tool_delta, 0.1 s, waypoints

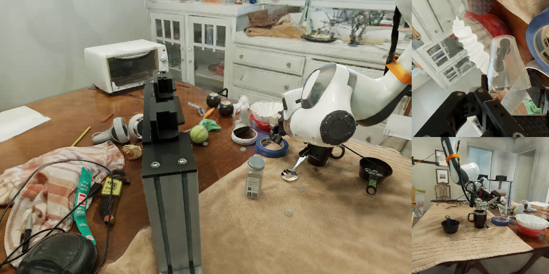R 225 395 747, -8 43 90, -51 76 -40, 51. Camera 499, 0 52 86, 100 1 0

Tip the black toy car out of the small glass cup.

R496502507497499457499
